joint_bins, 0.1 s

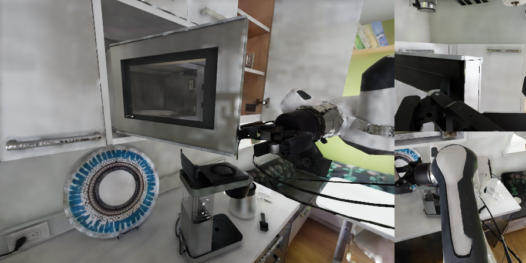R joints -24 -56 31 -137 103 100 -84, 348 378 557, 25 94 -21, -97 26 0, 87. Camera 137 613 647, 83 -52 -21, -53 -85 3

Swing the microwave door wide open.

129 127 131 129 130 129 130 255
